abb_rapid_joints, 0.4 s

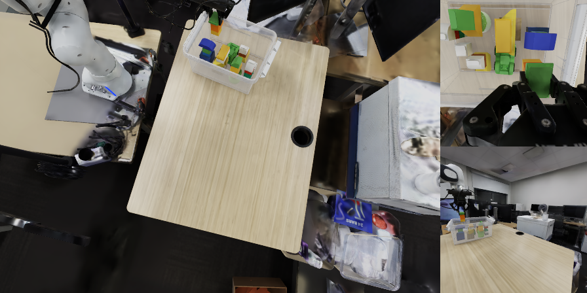R joints 21 -14 0 -136 -1 124 -52, 441 161 207, 2 -2 -100, -96 28 -2, 32. Camera 531 -458 876, -3 22 -98, 99 12 0
MoveAbsJ [20.9,-14.0,-0.5,-135.9,-1.0,124.0,-51.8], vmax, fine, tool0;
g_MoveTo 32.3;

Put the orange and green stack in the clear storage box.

MoveAbsJ [22.0,-4.8,1.1,-135.5,0.2,132.2,-48.6], vmax, fine, tool0;
g_MoveTo 0.0;
